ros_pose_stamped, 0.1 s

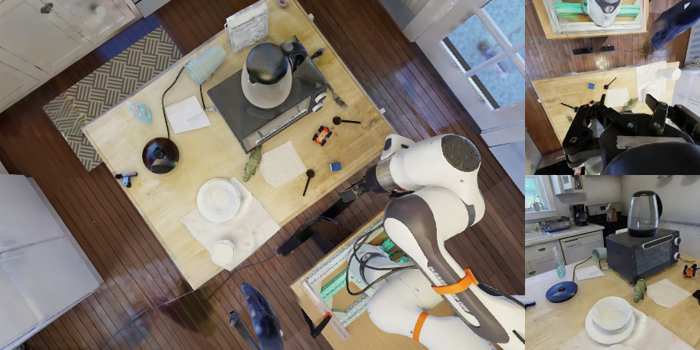R 330 -64 336, 0 26 -96, 14 95 26, 88. Camera 493 142 1126, 3 -3 -100, -62 -78 1
pose: {position: {x: 0.3302, y: -0.0636, z: 0.3362}, orientation: {x: -0.070, y: -0.989, z: -0.133, w: 0.008}}
gripper: {position: 0.0880}

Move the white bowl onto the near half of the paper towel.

pose: {position: {x: 0.3678, y: -0.0014, z: 0.2940}, orientation: {x: -0.112, y: -0.981, z: -0.159, w: -0.007}}
